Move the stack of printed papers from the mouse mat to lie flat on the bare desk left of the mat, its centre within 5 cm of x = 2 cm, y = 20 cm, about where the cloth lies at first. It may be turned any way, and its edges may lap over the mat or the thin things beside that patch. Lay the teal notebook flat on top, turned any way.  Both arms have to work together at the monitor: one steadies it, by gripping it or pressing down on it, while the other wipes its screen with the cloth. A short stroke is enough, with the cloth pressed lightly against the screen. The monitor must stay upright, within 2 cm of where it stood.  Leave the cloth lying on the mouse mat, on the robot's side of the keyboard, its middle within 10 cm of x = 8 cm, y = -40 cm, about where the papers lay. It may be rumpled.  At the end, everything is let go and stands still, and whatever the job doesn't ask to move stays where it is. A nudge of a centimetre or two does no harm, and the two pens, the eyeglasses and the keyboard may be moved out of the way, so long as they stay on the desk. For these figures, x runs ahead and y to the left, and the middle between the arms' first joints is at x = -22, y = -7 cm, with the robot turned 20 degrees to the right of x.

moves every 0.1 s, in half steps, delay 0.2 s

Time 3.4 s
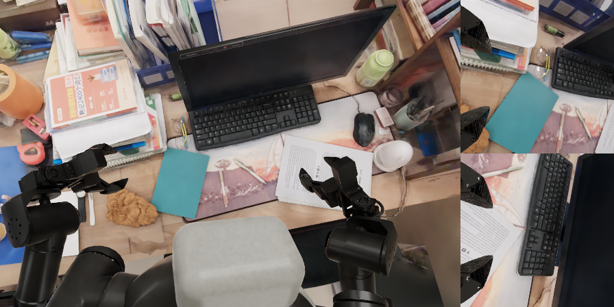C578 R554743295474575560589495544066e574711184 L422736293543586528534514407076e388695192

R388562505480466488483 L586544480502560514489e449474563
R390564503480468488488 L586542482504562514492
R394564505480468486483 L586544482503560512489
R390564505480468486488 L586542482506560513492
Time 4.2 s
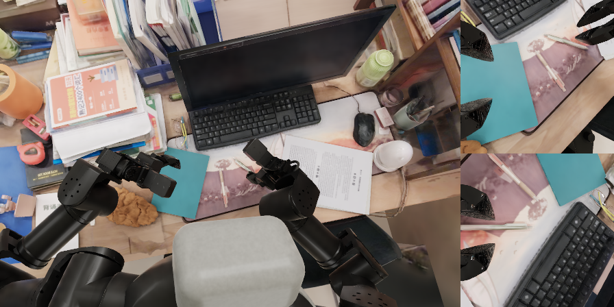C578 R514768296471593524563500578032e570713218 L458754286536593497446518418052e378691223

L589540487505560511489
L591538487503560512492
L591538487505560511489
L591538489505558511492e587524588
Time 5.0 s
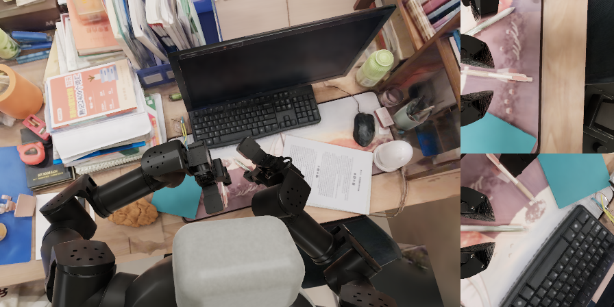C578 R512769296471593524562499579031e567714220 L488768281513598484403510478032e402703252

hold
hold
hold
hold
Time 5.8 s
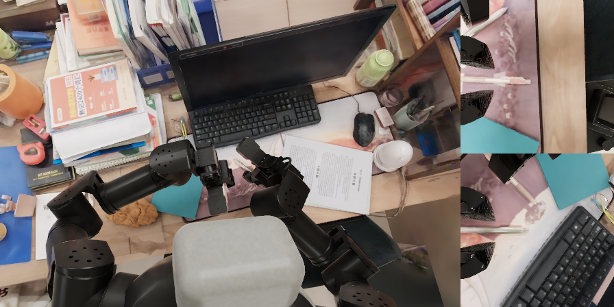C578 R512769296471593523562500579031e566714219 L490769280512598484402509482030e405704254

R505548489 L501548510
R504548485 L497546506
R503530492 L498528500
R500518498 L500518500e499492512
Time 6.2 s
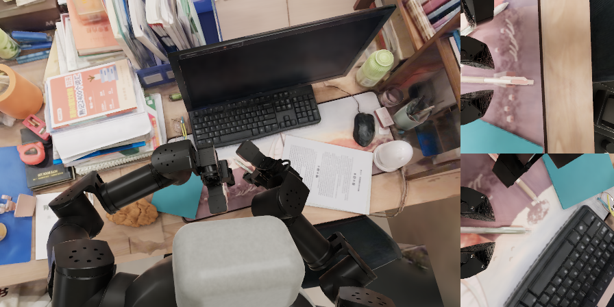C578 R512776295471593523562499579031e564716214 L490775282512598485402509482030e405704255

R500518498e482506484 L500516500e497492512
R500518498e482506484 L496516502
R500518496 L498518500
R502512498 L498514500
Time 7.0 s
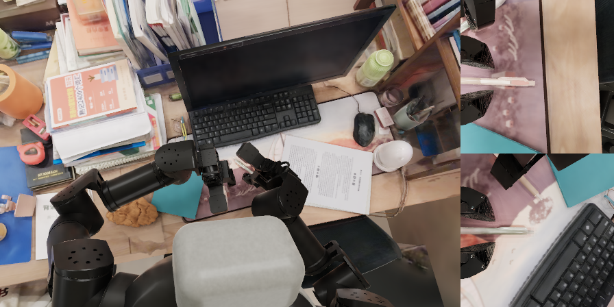C578 R512779296470592525562499579031e561717211 L491778282513598485402510483030e406703256

R503510492 L494512497
R503510492 L494512497
R505510491 L494512497
R505510491 L494512497
R505510491 L494512497
R505510491 L494512497
R503510492 L494512497
R503510492 L494512497
R505506491498502498485 L494508497498498502485
R505504491498502498485 L494506497498498502485
R505500493498500498473 L494500497498498502473
R503498494498500500480 L496496497498500502480
R501500494498500500489 L498496496498500502489
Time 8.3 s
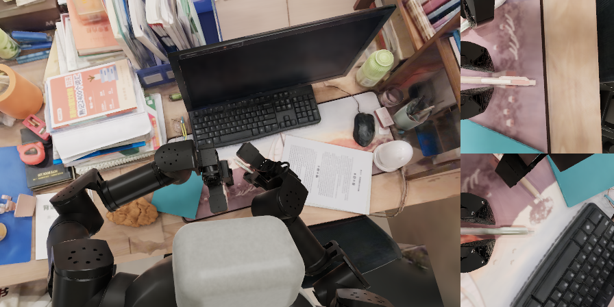C578 R512778296471593524562499578012e561717211 L490778282512598485402509482012e406703256

R500500496498500500492 L500496498500500500492
R500486498500500500492 L502484498500500500492
R500472498500500500492 L502470498500500500492
R500462502 L502462500e488484514
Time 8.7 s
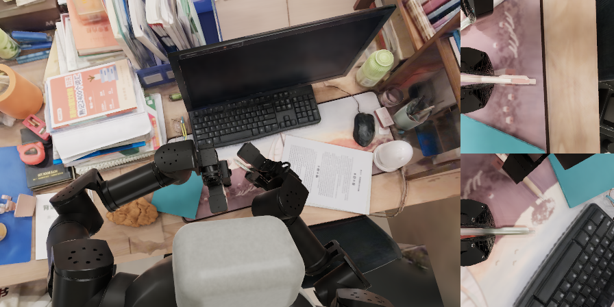C578 R512778295471593523563500578009e562717212 L489777282511598484402508482009e405703256

R500460502 L502460504e486480518
R500476502e499498508 L498476504
R498492502e492502499 L500492500
hold
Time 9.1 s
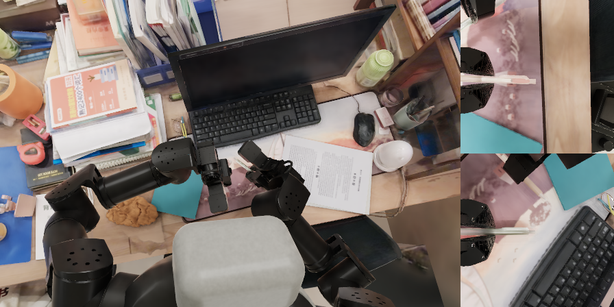C578 R513771295471593524562500578009e564716214 L490770282511598485402508482009e404701258

hold
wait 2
R497500510500488500492
R492500519500476500492
R494500535500462498492
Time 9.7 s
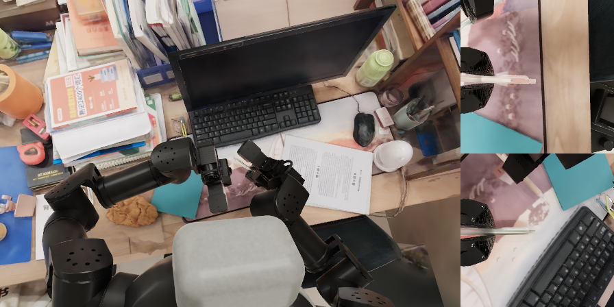C578 R512771295470593523561500579009e564716215 L490770282511598484402508482009e404701258

R491502543500452498492
R494502549502448498492 Le493488513
R494502547502448498492 Le492484515
R494502547500450498492
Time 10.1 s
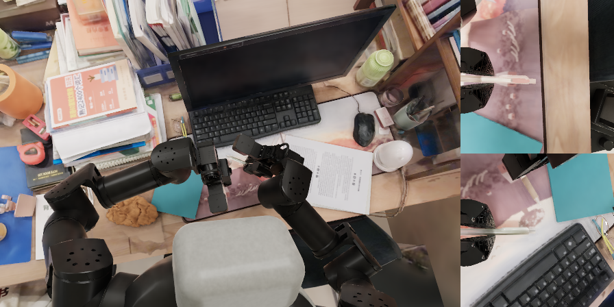C578 R509772301464592513535501594009e568713223 L490770281511598484402508482009e403700259

R492502549500450498492
R495508545502456498492 L503502508500486498492
R494510537502464498492 L506502515500474498492
R498522518500480498492 L509502523500458500492
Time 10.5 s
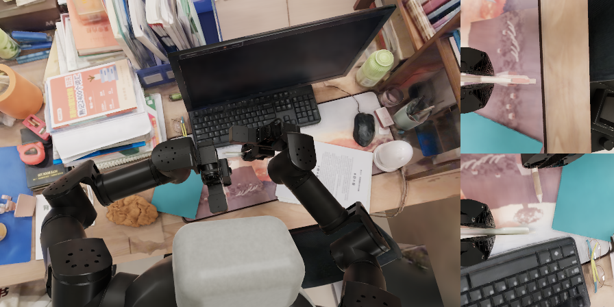C578 R506772310462592499498500600009e570707236 L490770282511598485402508480009e403699260

R499528508500494498492 L514502529500448500492
R500528500 L517500526500444498492e512514486
R498520498e505492507 L515500528500444498492e517514490
R500510496498500500514e509490509 L515502528500444500492
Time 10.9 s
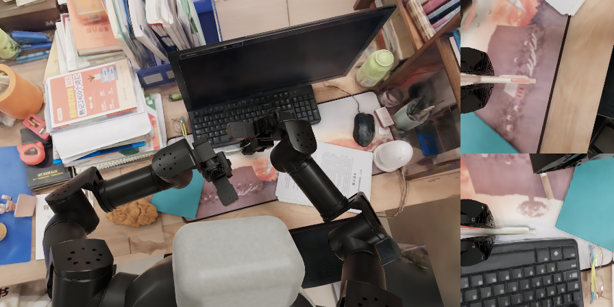C578 R506776314463593495486499599009e569704242 L491771288515598489413508451009e404702256

R506504499500500498510 L517504526498444500492
R504488502500500500508 L519502528500444498492
R502474500 L516502530500444498492
R508456501500502498500 L515504528498444498492
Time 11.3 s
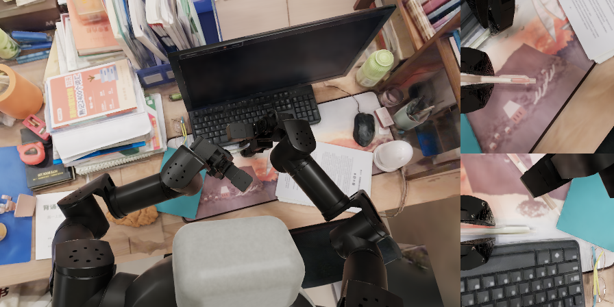C578 R505778313463593495486500599018e570702243 L494771296519598498445509417009e411707253

R515446504500504496500 L516504530500444500492
R556462509494518487517 L516504530500444500492e556508513
R596482515487532477517 L517504528500446500492e559502519
R619496514485538472529 L514506533502452502492
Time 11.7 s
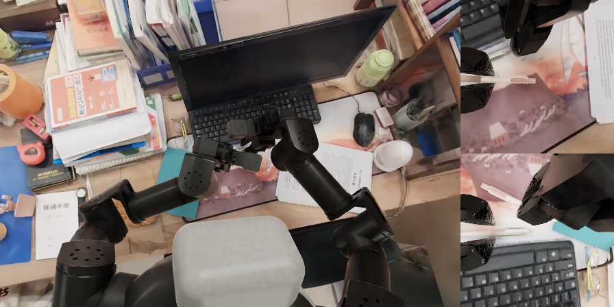C578 R510769313466594494491504600022e573701244 L496772301519598505484508402009e422711251

R619496514485540472521e526464529 L515510528500458500492
R618500510485540472530e524458533 L508520519500474500492
R624498513484538470521 L504526516502486502492
R596498511487530475521 L498528504
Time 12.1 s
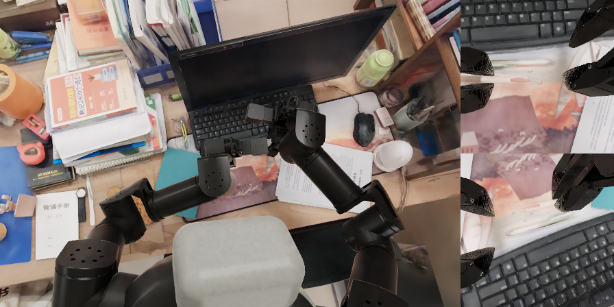C578 R534769315483598489522514596053e576696248 L499773307517598510512508401009e431712252

R569498508490522483512 L498522498
R533500504495510493507 L496510502500500500514
R512500503e505486509 L498504502500500500511
Re507490505 L498502504502500502508
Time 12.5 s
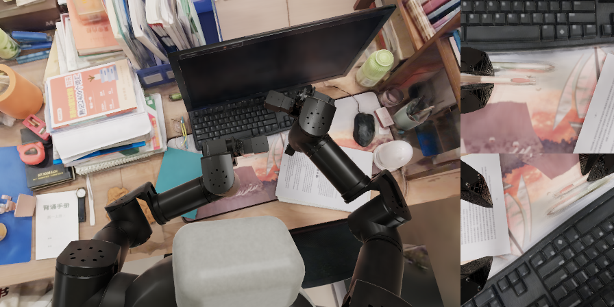C578 R548769317492598484538518591072e577691252 L499777307516598510515508401009e434713250

R504498502
hold
hold
hold
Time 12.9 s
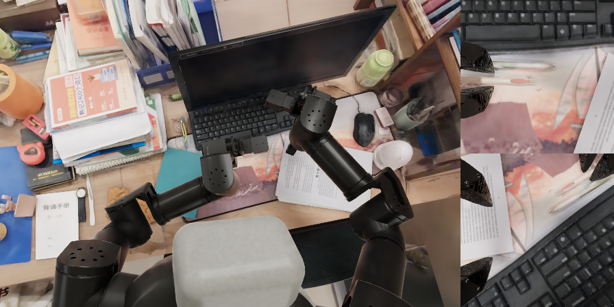C578 R548769317493598484539517590074e578690253 L499778307516598511515508401018e434713250

L498484504
L498468502
L492450499502506500500
L485444494502514500500
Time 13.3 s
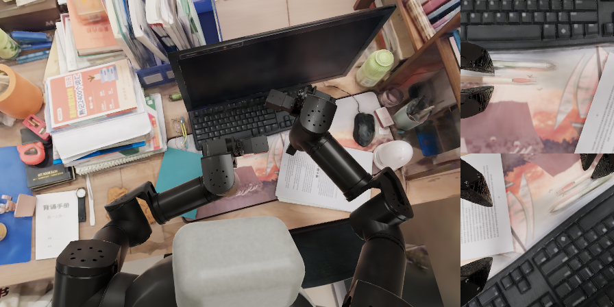C578 R548769317493598484539517590074e578690254 L499776307516598510515508401018e433712251

Re511482509 L449458480502532504507
Re511480511 L421476463505550505507
R504496502 L400488452503558508510e357472471
L397490448503558508507
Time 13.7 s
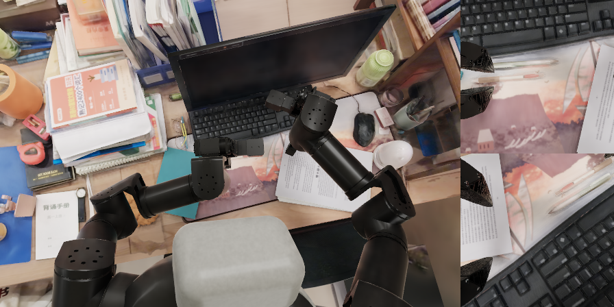C578 R548769317493598484539518590074e579688254 L492768304516598509498509400021e422709254

R498502498 L398486452503556508510
L397486450503556508507
Re507484509 L398486452503556506510
Re509482509 L396486452503558508507
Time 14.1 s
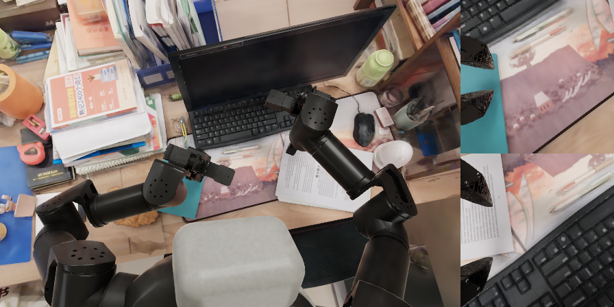C578 R548769317493598484539517590074e579687255 L473766293514599504457509410032e395700249

R504498502 L394486454503558510510
L394486452503556508507
L394488452503556508510
L393488450503558510507
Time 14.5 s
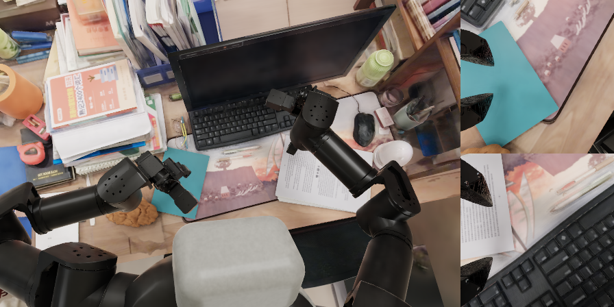C578 R549769317493599484539517590074e580685256 L451763282511599500420509440043e372675244

L395488448501558510510
L393488448501558510507
L393490448501556510510
Re505488505 L393490446501556510507
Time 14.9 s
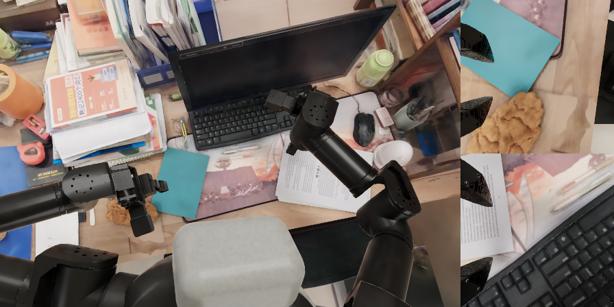C578 R548769317493598484539517590074e580685256 L434761274506600500404506474052e364653241

Re505488507 L418492455501544508507
L439494465499530506500
L473496479498516502500e507466505
L491498491e505482507
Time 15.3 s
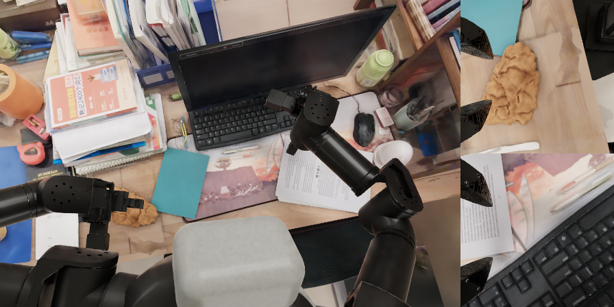C578 R549769317493598484539517590074e581684256 L416759266501600500400501509061e363634238

L502500498
L502500498
hold
hold
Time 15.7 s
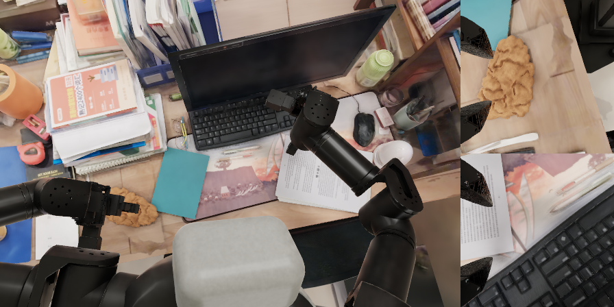C578 R548769317493598484539518590074e581684256 L414759264500600500401500513062e363630239

hold
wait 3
R508520499 L502524500
R514542500 L502548500
R512544497 L502562498
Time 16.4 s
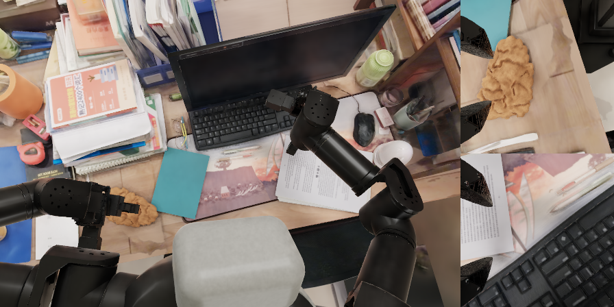C578 R549770317493599485539517591074e581684256 L414760264500600500401500514062e363633239

R504536498 L500562496
R498528500 L498550496
R498526498 L498540496
R496514498 L498532498
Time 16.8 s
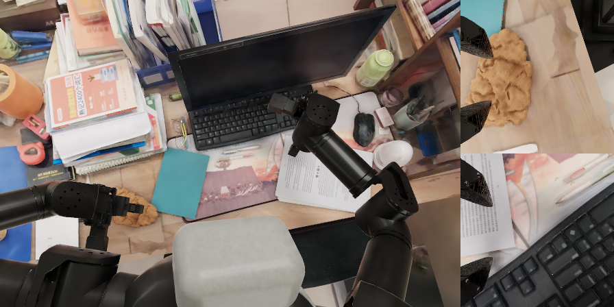C578 R551777317494599484539517590074e579686255 L414771264501600500401501514062e362643240

R496504500 L498530496
R495500491 L498516496500498502485
R491500479 L498504496500498502484
R486502463500494500500 L495500495498500500471
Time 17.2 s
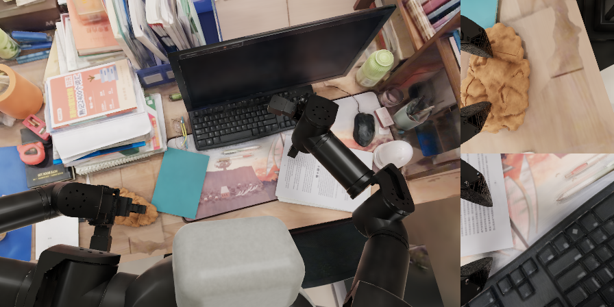C578 R551779316493599484539517590074e579688254 L414776265500600501401500514062e362647240

R479502458500488500500 L501498492498500498477
R474502451498484500500 L503498492498498498468
R471504447498482500500 L503500492498498498476
R473504447498482500500 L499502494498500500467
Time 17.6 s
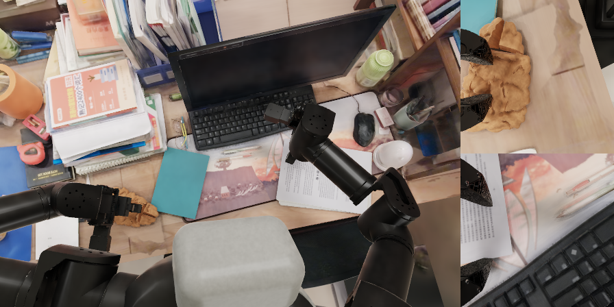C578 R548779311494599485535516592074e582689252 L414775265500600501401500513037e362647240

R475504447498482500500 L498502498498500502478
R483504458498486500500 L498502498500500502482
R486504467498490500500 L498502500500500500484
R497492490 L498502498500500500485
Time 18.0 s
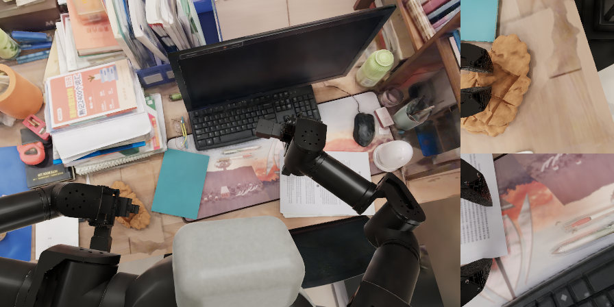C578 R543779301496599484523517596074e586689249 L414775264500600500401500513016e362647240

R503482508 L496500498500500500486
R512468531 L496490498
R515460544 L498478498
R516456550 L502464500
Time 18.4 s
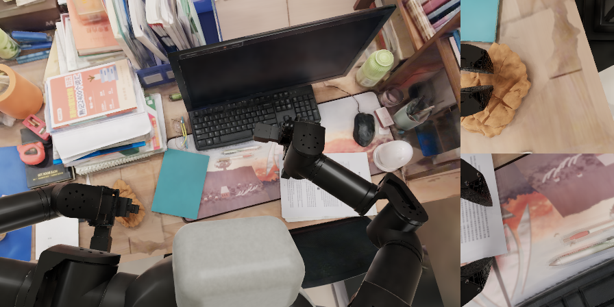C578 R543777300497598482521518596074e586688249 L414775264500600500401500513015e362646240

R514454551 L506452503500500500490
R514454551 L507446509502500500490
R514454551 L507446511502502498490
R515458544502496502500 L517446524
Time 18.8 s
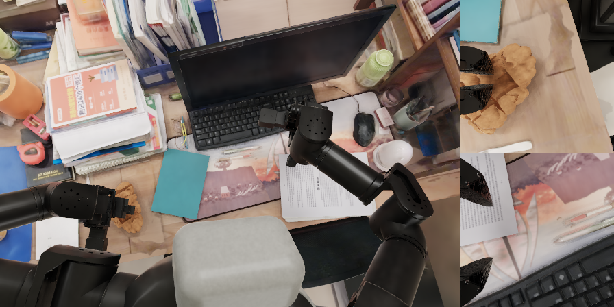C578 R547769309497598482521518596074e586683253 L413768263499600499401499512012e363640240

R519460538502490502500 L527444541
R541480507504472503500 L542442561
R560498481506454503500 L549440573
R572512461504448503500e578472446 L554440582
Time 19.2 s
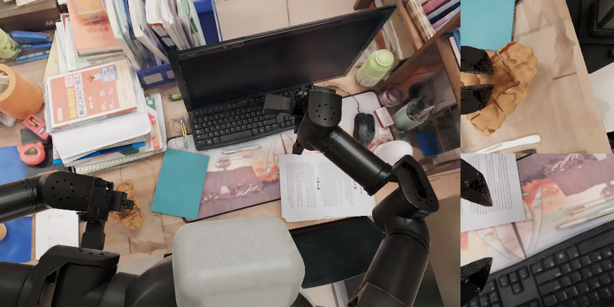C578 R551760317497599484509516598074e590677254 L417756268499600497401499513011e363636240

R565514458505444505500e570470447 L554440584506500497490
R570512459507444505500 L544452567506500497490
R570510461506446503500 L536464552505500495490
R570512459506446503500 L519480528
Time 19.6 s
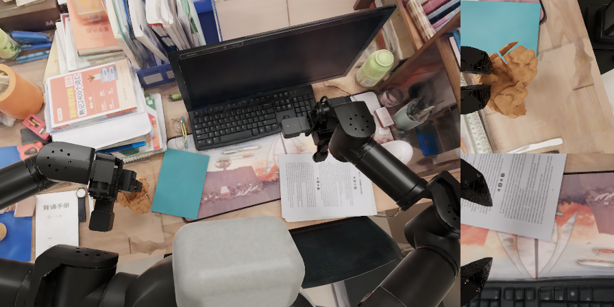C578 R563762310499599487474512596074e602673246 L424747279498600498401499513011e363645242

R568512460506444503500 L512492515
R574512461506446503500 L505496505
R574512463504446503500 L503496506
R574512463504446503500 L503496506
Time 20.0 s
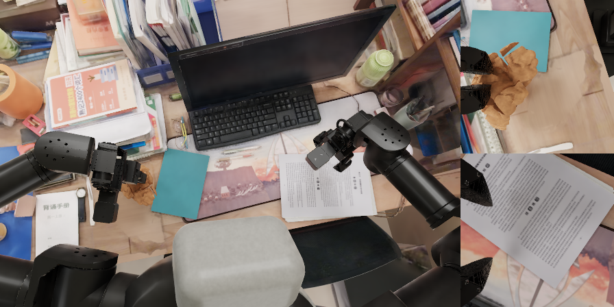C578 R575765302499600492437505577074e611668236 L427744283500600499401500513011e364651243

R572512465506446503500 L503496506
R572512463506448503500 L502498504
R572510463506446503500
R572510463506446503500
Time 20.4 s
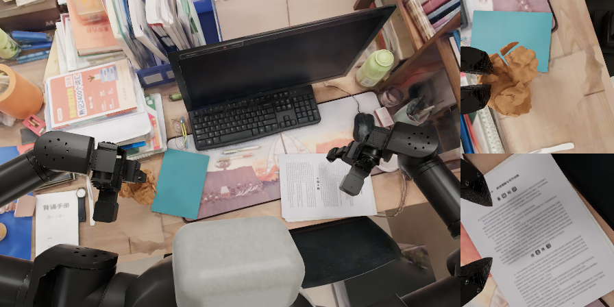C578 R590768293497600497409499541074e615663231 L428744284500600500401500513011e364651243

R572508465506446503500e510494481
R555504475504460503500e508498481
R536502484502472502500
R513502492502484502500
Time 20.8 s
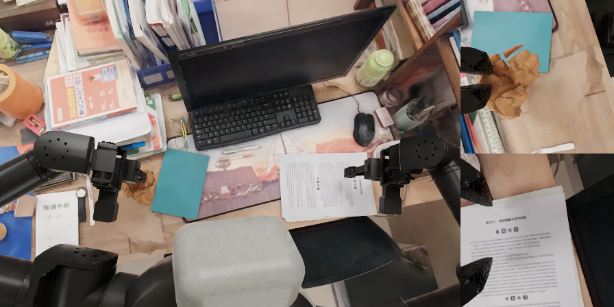C578 R603770287495600500400495508074e617661228 L428744284500600500401500513010e364651243

R504498498
hold
hold
hold
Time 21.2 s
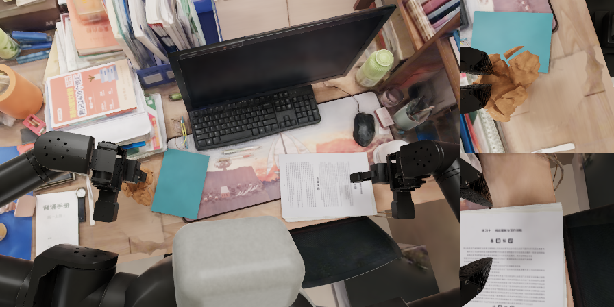C578 R606770285494600500400494499074e618661226 L428744284500600500401500513010e364651243

hold
hold
hold
hold
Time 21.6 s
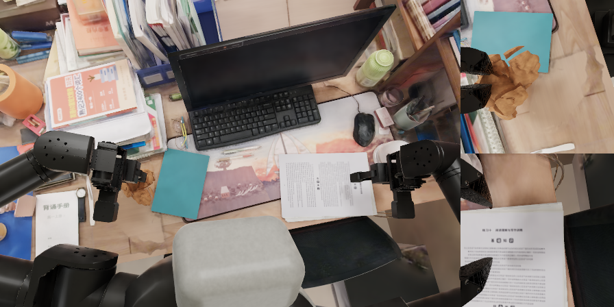C578 R605770285494600500400494499074e618661226 L428744284500600500401500513009e364651243

hold
hold
hold
hold
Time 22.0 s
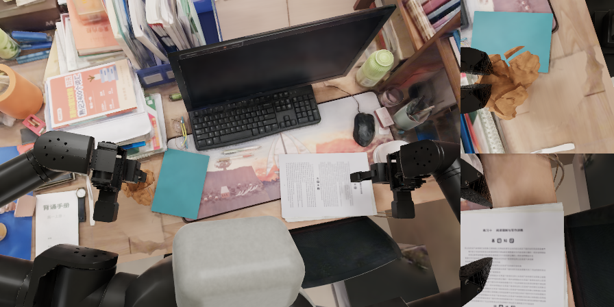C578 R606770285494600500400494499074e618661226 L428744284500600500401500513009e364651243

hold
hold
hold
hold
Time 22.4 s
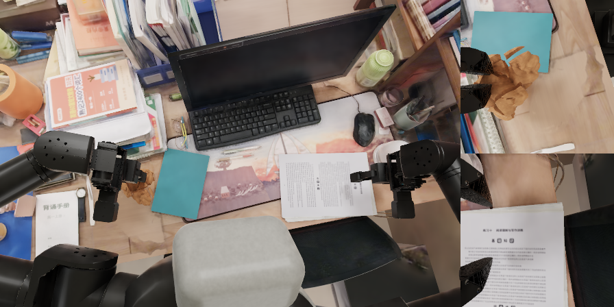C578 R606770285494600500400494499074e618661226 L428744284500600500401500513009e364651243

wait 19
R511520505500498498500
R523540509500494496500
R517546506500496496500
R508540501
R504534498
R502530496
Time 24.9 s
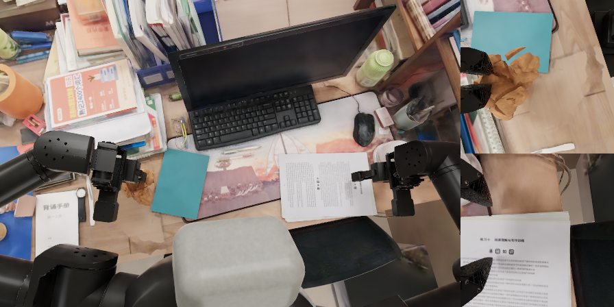C578 R609777287496600501400497496074e616663229 L428744284500600500401500513009e364651243

R500518496
R498508498
R488506497
R479504496498498502500
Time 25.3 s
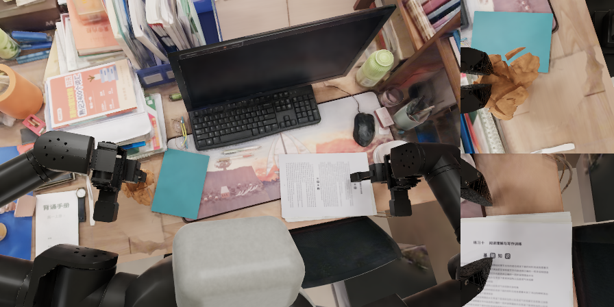C578 R610780287496600501400496496075e615665230 L428744284500600500401500513009e364651243

R456502499497496512500
R434500500498496520500
R430496502498496520500
R422494501498498520500
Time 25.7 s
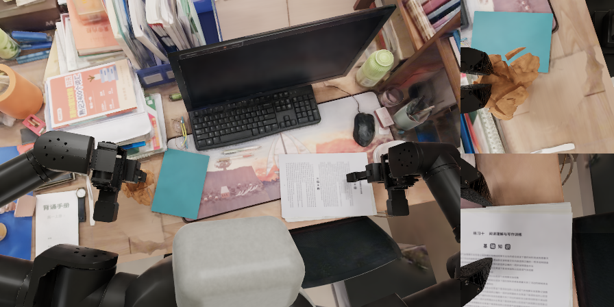C578 R604780287491600500401491495075e615665230 L428744284500600500401500513009e364651243

R414496504500496516500
R414498502499496512500
R415498500499496510500
R413498498499494510500
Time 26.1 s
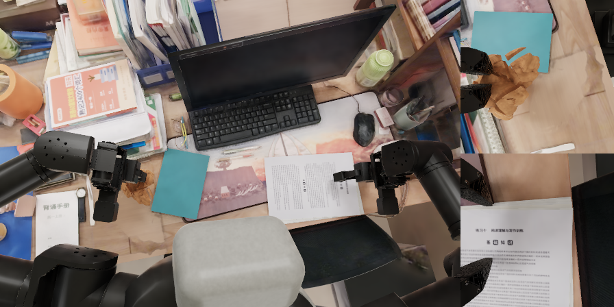C578 R591779287482598499402482493075e614666231 L428744284500600500401500513009e364651243

R415500496499494508500
R415500494499496506500
R414500492500496504500
R414500492
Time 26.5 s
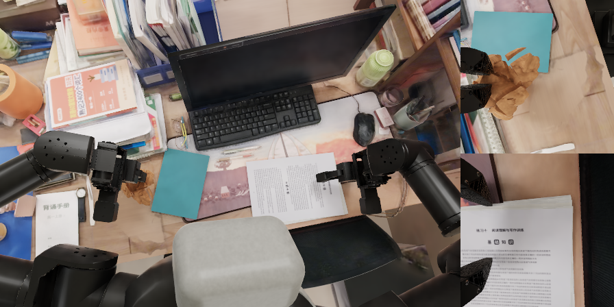C578 R575778287478597498403478490075e612669233 L428744284500600500401500513009e364651243

R414500490498496504500e485530506
R416500488498494504500e481530508
R414500486498494504500
R414500486
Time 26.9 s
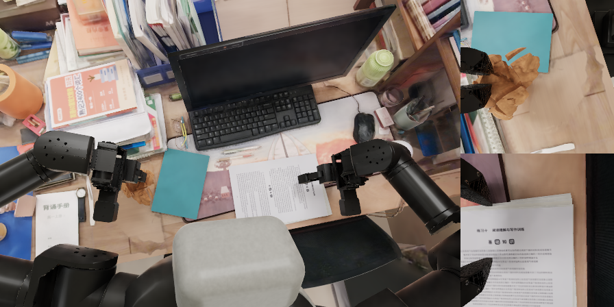C578 R562779286478597498403478488075e610672234 L428744284500600500401500513009e364651243

R430500488
R448502486498496502500
R487498492
R511492493
